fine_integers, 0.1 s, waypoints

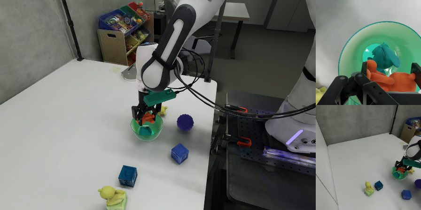R 551 52 96, -2 18 -98, 61 78 13, 69. Camera 347 554 663, 22 -73 -65, -96 -29 0
55100,5242,9635,-9807,-28913,-2595,6913

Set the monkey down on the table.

53642,5315,13353,-10184,-28817,-2600,2981
